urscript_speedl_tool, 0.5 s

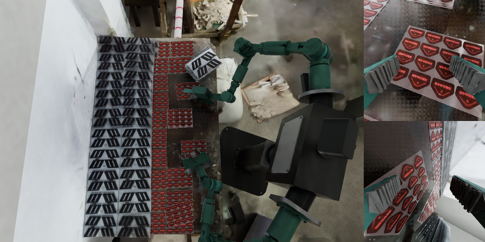R 39 1420 490, -81 52 28, -49 -86 18, 80. L 53 1448 111, -23 78 59, 94 1 35, 80. Camera 1471, 0 98 21, 100 0 0

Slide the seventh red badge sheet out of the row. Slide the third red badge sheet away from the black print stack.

speedl(in_tool([0.000, -0.031, -0.047, 0.00, 0.00, 0.00]), a=5) # right
rq_move(0) # right
speedl(in_tool([0.010, 0.055, 0.006, 0.00, 0.00, 0.00]), a=5) # left
rq_move(0) # left
